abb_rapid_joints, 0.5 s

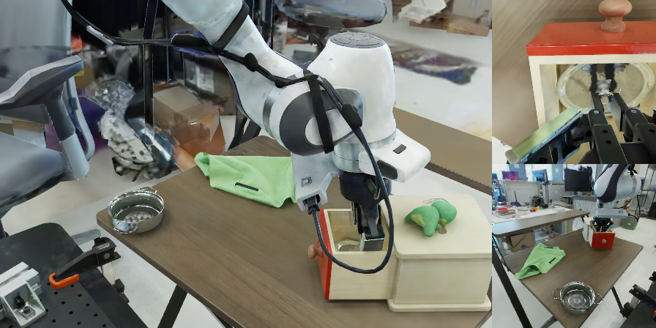R joints 7 46 -14 -101 11 154 24, 676 -84 53, 11 -8 -99, 57 82 0, 17. Camera 97 -582 649, 49 71 -51, 82 -57 0
MoveAbsJ [7.0,46.2,-13.9,-101.5,10.8,154.3,23.6], vmax, fine, tool0;
g_MoveTo 16.7;

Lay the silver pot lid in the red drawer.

MoveAbsJ [8.3,46.0,-14.8,-102.8,10.5,156.7,24.8], vmax, fine, tool0;
g_MoveTo 0.0;
